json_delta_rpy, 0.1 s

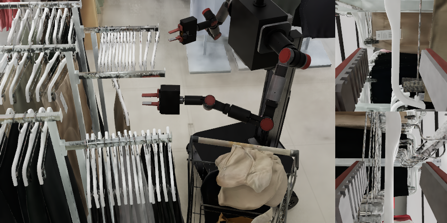R 454 -195 1186, 97 23 0, 0 0 100, 40. L 746 292 1187, 94 -35 0, 0 -1 -100, 39. Base. Head 0 32. Camera 1112 1709 2384, -24 -72 -66, -95 32 0

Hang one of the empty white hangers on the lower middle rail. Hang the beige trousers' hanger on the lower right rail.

{"right": {"position": {"x": 3.7, "y": -1.3, "z": -1.4}, "rotation": {"roll": -0.3, "pitch": 0.2, "yaw": -0.3}, "grip": 0.48}, "left": {"position": {"x": 4.6, "y": -1.5, "z": -0.7}, "rotation": {"roll": 0.1, "pitch": 0.2, "yaw": 0.1}, "grip": 0.48}, "base": {"forward": 0.1, "left": 0.0, "turn_left": -0.1}}
